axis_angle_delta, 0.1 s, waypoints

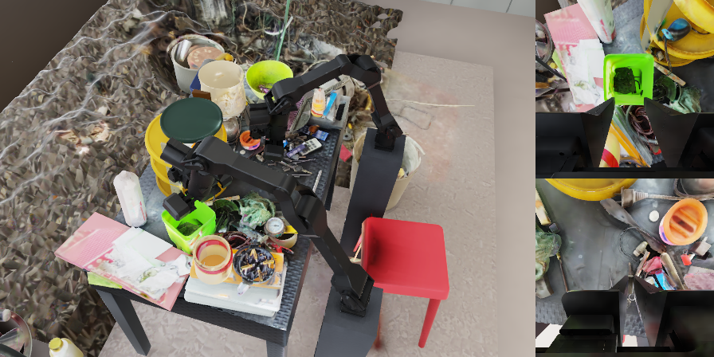R 349 -96 78, 13 2 -99, 20 -98 1, 6. L 463 246 191, 28 -4 -96, -43 -90 -9, 43. Camera 79 850 1157, 18 -60 -78, -96 -29 0

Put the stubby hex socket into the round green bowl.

right position: 0.5 -4.5 3.3; rotation: 0.13 -0.29 -0.95 4.7; gripper: 0.0
left position: -0.1 0.0 0.2; rotation: -0.82 -0.09 0.57 0.2; gripper: 4.3
